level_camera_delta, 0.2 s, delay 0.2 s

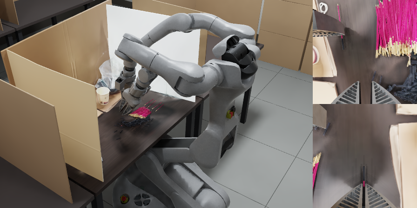R -176 1209 1771, -13 99 6, -80 -14 59, 0. L -183 1178 1648, -44 86 26, 62 50 -60, 17. Camera 1230, 0 56 83, 100 0 0

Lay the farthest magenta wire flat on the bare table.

R499502501503501501499 L497498489496501495502
